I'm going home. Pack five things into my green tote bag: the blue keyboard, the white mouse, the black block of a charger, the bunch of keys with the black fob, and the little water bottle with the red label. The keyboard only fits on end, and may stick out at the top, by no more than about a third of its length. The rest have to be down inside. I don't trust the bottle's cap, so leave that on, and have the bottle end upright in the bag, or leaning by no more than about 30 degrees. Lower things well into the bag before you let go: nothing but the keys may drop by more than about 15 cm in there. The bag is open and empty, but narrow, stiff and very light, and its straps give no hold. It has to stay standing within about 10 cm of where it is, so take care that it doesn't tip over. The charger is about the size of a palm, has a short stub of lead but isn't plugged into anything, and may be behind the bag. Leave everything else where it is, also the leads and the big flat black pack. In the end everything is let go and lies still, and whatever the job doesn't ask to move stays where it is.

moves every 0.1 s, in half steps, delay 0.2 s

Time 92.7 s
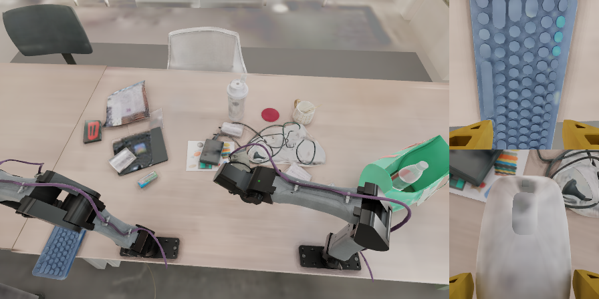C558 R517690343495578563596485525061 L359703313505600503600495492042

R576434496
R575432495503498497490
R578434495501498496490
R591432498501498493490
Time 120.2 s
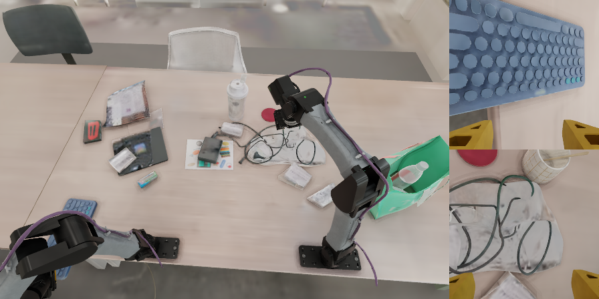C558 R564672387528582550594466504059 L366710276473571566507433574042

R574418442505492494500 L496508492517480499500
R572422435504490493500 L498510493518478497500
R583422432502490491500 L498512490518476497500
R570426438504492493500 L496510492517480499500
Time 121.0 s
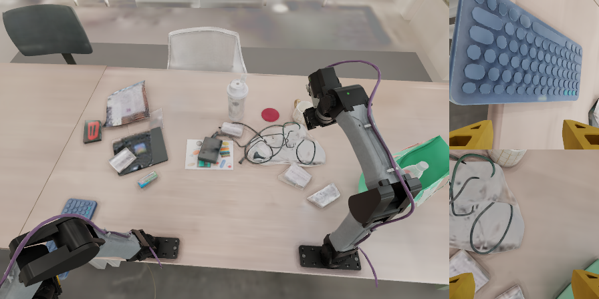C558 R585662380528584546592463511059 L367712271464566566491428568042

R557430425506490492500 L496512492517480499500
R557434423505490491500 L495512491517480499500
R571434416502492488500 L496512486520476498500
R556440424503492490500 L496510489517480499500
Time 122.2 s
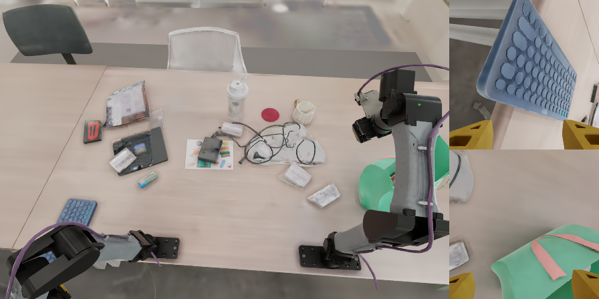C558 R616651359532586540589458519059 L369716264451560563470421553042

R528438417508490484500 L495514491517484504500
R528438414507490482500 L495520493519488505500
R541436404505494481500 L497526495522490505500
R525440417507494482500 L498520496518492507500
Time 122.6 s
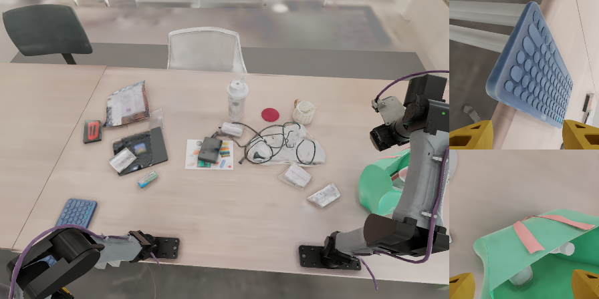C558 R625649351535586539587455520059 L369718262447558562465418546042

R521438419507492480500 L497520497517494511509
R524440416507490480500 L496522499517498517509
R533438408506494477500 L496528499519498518505
R519440422506492477500 L496522499516500516500
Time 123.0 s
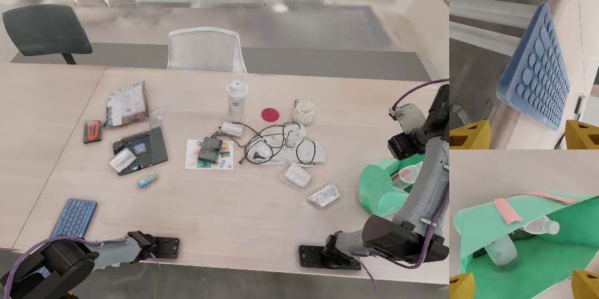C558 R636646340539585535586453521059 L370723262445551566464414537050

R506444434505490478500 L493514496511500517510
R501450443504490480500 L491508495510502519510
R501454443503492481500 L491508495511502517505
R497454448505492481500 L493504496511500515500
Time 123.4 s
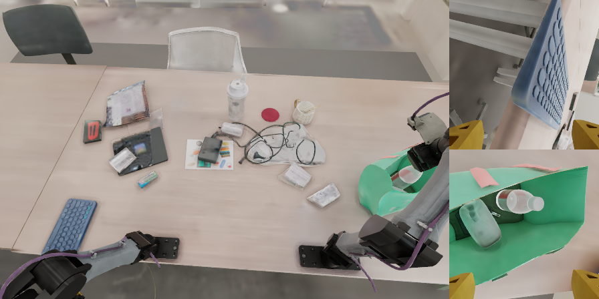C558 R642645333542585533584450522059 L370727262444546569468411534059

R492454454505494481500 L496500499513500513500
R487454460507494482500 L496496499511498512500
R484454466507494482500 L496496499512498510500
R484454466507496482500 L497496500511498509500
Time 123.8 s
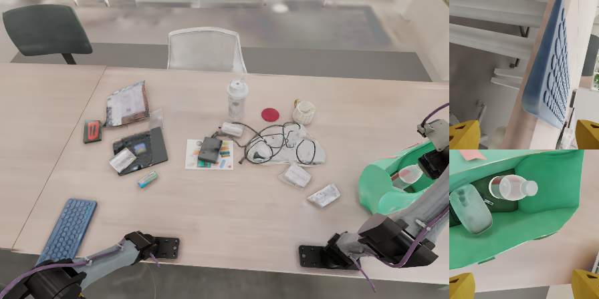C558 R646645329543585531582449525059 L370730262444542571473409533059

R484454466507496482500 L496496499512498507500
R486454467507496482500 L496496499512498507500
R483454470508498484500 L497494497513496506500
R478454476508498484500 L497492500512496505500
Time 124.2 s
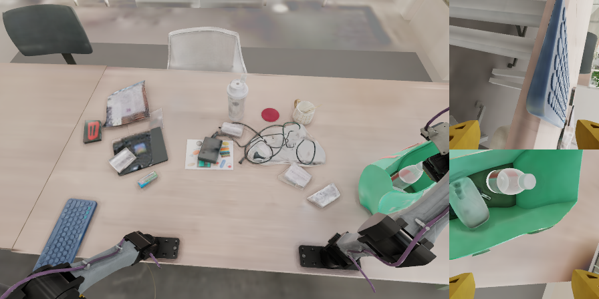C558 R648645326543585530582449526059 L369731262444540572476408532059

R474454481510498485500 L497490500510496503500
R474454481510498485500 L497490500510496503500
R474454481510498485500 L497490500510496503500
R474454481510498485500 L498492499509496502500
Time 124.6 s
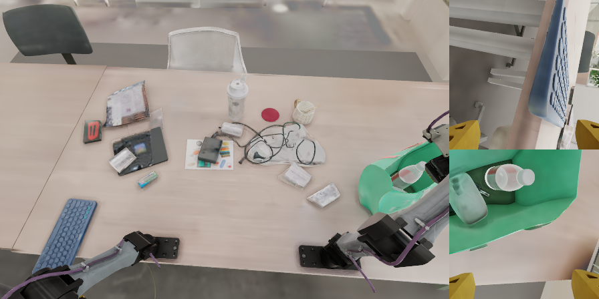C558 R648645326543585530582449527059 L369731262443539573477408531059

R476458482510500485500 L500494500506496502500
R479468485507500488500
R489484491504500495500
hold
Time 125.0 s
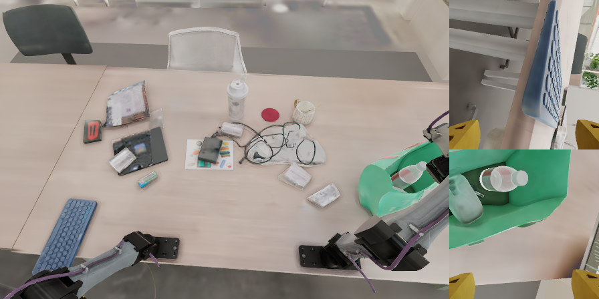C558 R645640324549580534578442525059 L369730262441535573478406527059

R505508504
R505512504
R505510504
R503508503
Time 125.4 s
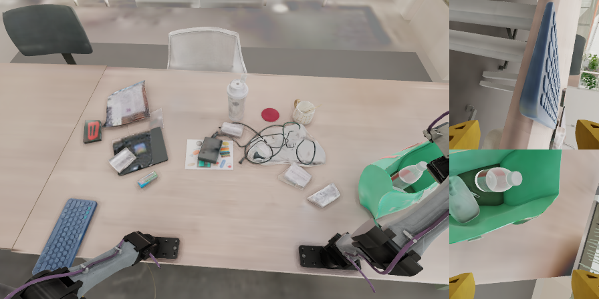C558 R645638323550579535577441524059 L369729262441535573478406527059

R502506501
hold
hold
hold
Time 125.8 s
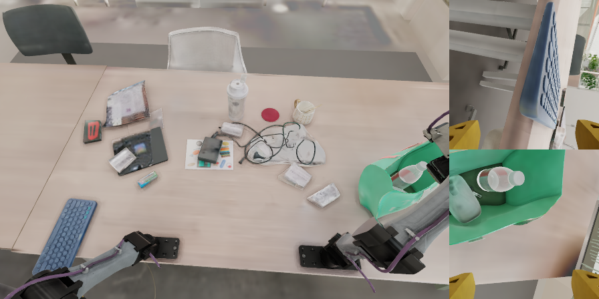C558 R645639324549580535578442525059 L369729262441535573478406527059

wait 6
R476510514503502503500
R448520527505502507500
R428528536506506508500
R448512522509510502500
R454508514510518501500
R453512516512522502500
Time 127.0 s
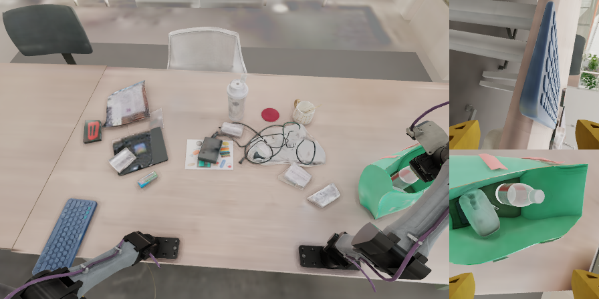C558 R634644330541583538580447530059 L369729262441535573478406527059

R438520527512518502500
R460510516513520500500
R466508516514524499506
R461508522517524499506
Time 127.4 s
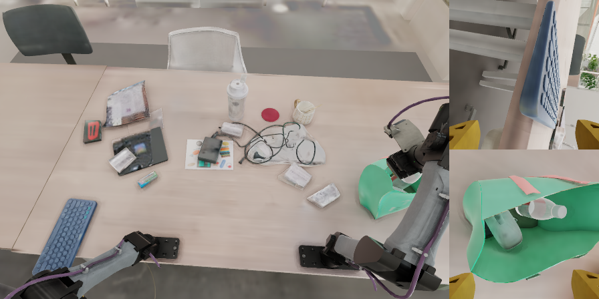C558 R623649333537585538582451529059 L369729262441535573478406527059

R443516531517520501500
R465508523518520500500
R469506524520524498505
R463508529521524500505
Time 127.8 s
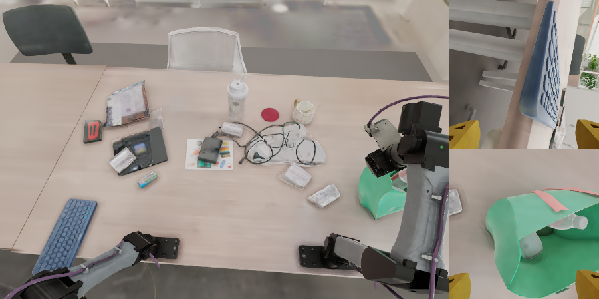C558 R613653337535586538585454527064 L369729262441535573478406527059

R445514538523520501500
R466506529521522500500
R466506529521524500505
R459510531523524501505
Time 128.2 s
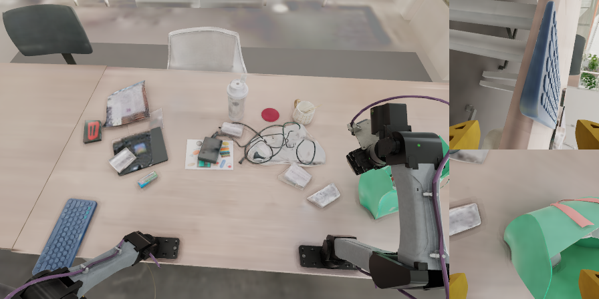C558 R604657340534586539587456523069 L369730262441535573478406527059

R441520536522520502500
R460516532518520500500
R460514535520522501500
R455516538523522501500
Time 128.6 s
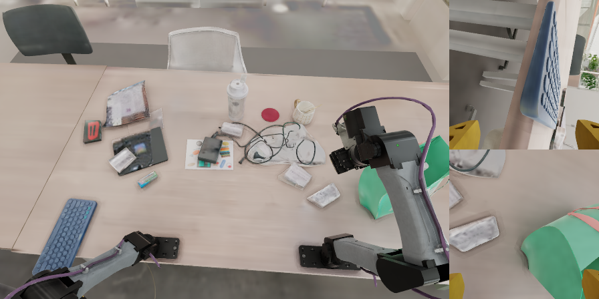C558 R594661343533585542589457517073 L369730262441535573478406527059

R440522541523518501500
R458516535520518501500
R456516537520520501509
R451516537523520501509
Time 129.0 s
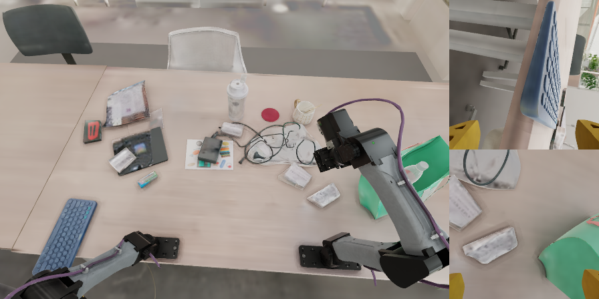C558 R585666346531584544590459514073 L369730262441535573478406527059

R434524539523516501500
R452518533521516500500
R453516531523518501500
R447516532524518502500
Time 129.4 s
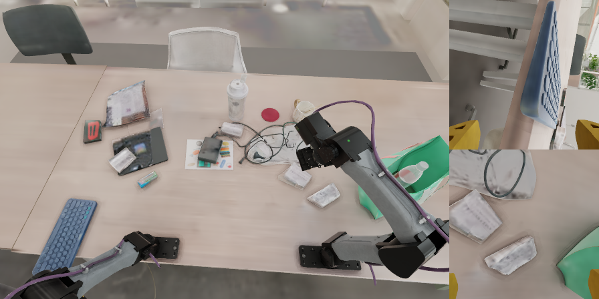C558 R575670349531583546591461510082 L369730262441535573478406527059

R432524534524516502500
R450520529520514501500
R450520531522516502508
R445518532524516502508
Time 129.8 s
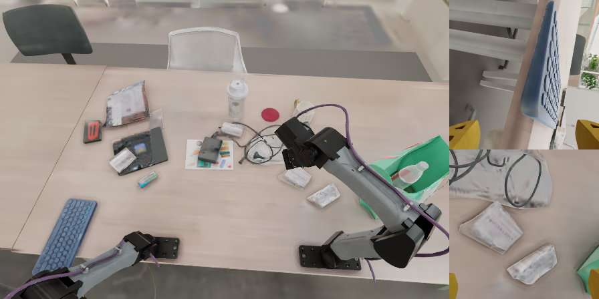C558 R564674352530582549593463505082 L369730262441535573478406527059

R429524535524514502500
R445516532523512501500
R445512532526514503500
R440508531529514506500
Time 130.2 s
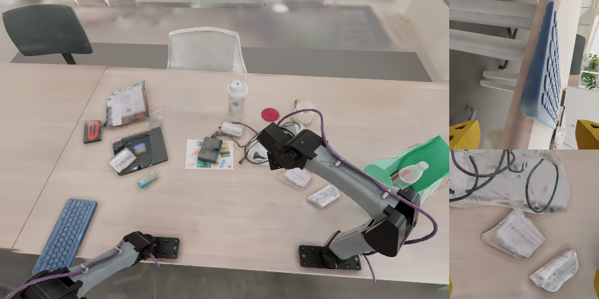C558 R555681354530581550593464502089 L369730262441535573478406527059

R423514532529512506500
R439506530527512505500
R438502534528512507500
R435500534530512507500
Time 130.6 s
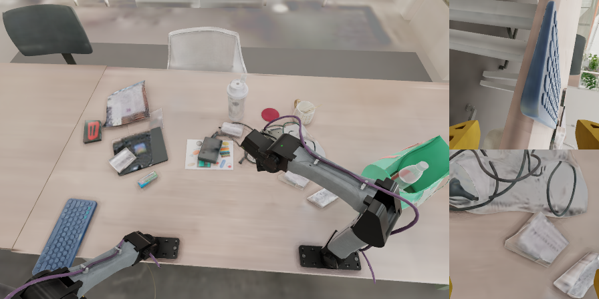C558 R545686356530579553594466498089 L369730262441535573478406527059

R420508537530512507500
R436506530527510505500
R436508530526512506500
R434506529528512507500
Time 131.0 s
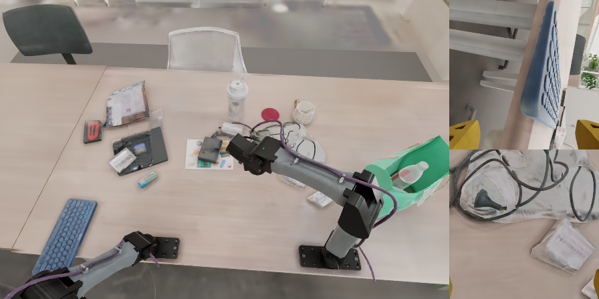C558 R535691359529577556595469493089 L369730262441535573478406527059

R419510531530510507500
R437508525527508505500
R438510524527510505500
R434510529528510507500
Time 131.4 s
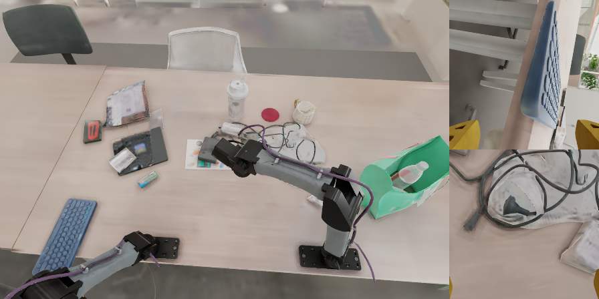C558 R525696361528575560596473490089 L369730262441535573478406527059

R420516530530510507500
R438514521526508503500
R438514521526508503500
R434512523528510507500
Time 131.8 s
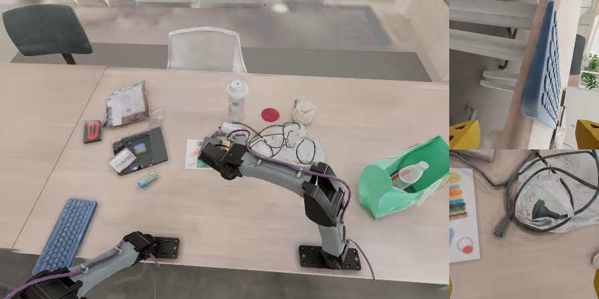C558 R515701363526573563596477486089 L369730262441535573478406527059

R422516528530510507500
R439516520526508503500
R440520515526508503500
R439522517527508505500
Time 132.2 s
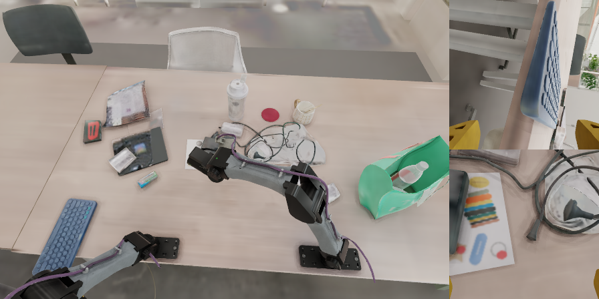C558 R504706366525570567597482483089 L369730262441535573478406527059

R425526521530508507500
R442522514526506503500
R442524514526506503500
R437522515529506506500
